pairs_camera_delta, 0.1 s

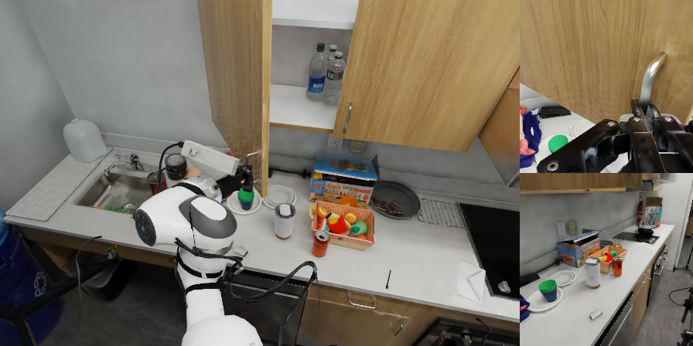R -36 -11 806, 49 -32 81, 86 35 -38, 9. Camera 1122, 0 -74 -67

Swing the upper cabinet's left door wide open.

position x=-50 y=+7 z=-9 rotation rx=+0.2 ry=-0.6 rz=-0.8 grip=-8
